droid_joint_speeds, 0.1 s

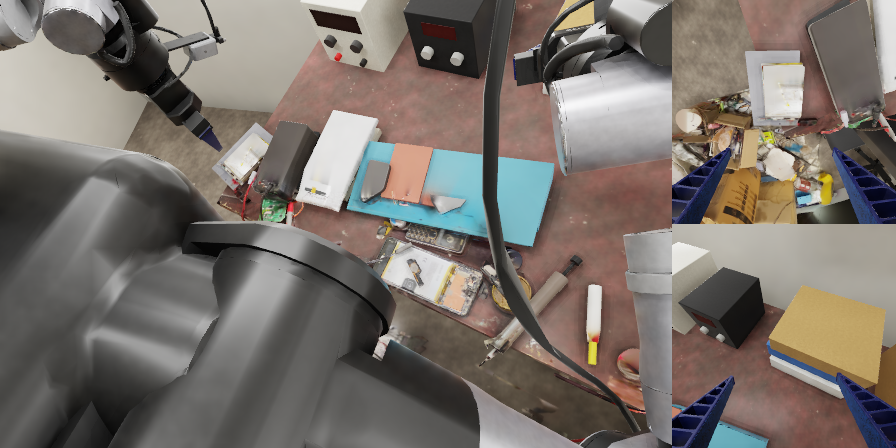R joints 0 -49 -13 -126 -51 60 -86, 448 -322 224, 79 21 -57, 27 -96 2, 103. L joints -66 76 -65 -116 83 80 58, 314 249 143, 0 0 -100, -46 -89 0, 102. Camera 16 -334 705, 28 43 -86, 32 -88 -34

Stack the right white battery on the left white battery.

done
